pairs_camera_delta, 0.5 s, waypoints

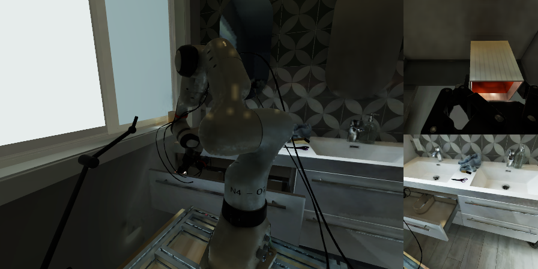R -132 251 1040, -44 83 34, -35 19 -92, 73. Camera 324, -1 -97 -23

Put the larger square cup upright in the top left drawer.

position x=+5 y=+30 z=+9 rotation rx=+1.5 ry=+0.6 rz=-0.3 grip=+1
